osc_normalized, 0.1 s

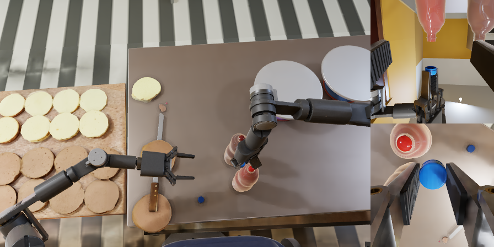R 344 -139 350, 0 0 -100, -46 89 0, 26. L 360 22 267, -9 -98 -18, 100 -9 0, 73. Camera 67 58 1326, 41 -1 -91, -5 -100 -1

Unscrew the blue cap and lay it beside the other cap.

[0.000, 0.000, 0.000, 0.000, 0.000, 0.000, 1.00, 0.035, 0.117, 0.080, -0.006, 0.002, 0.018, -0.99]
